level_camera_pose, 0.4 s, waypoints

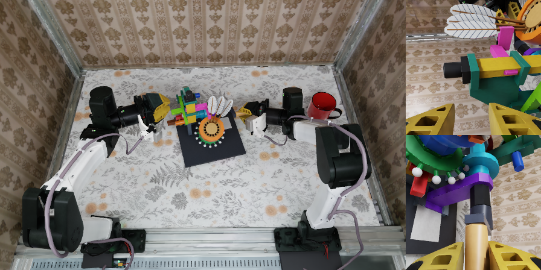R 119 836 568, -88 31 35, -11 -87 48, 18. L -125 687 499, 90 15 42, -14 99 -6, 26. Camera 965, -2 87 50, 100 2 0
R530709392412531535489413548018 L469672375590515542486599494026

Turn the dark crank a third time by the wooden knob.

R530708392412531535489413548015
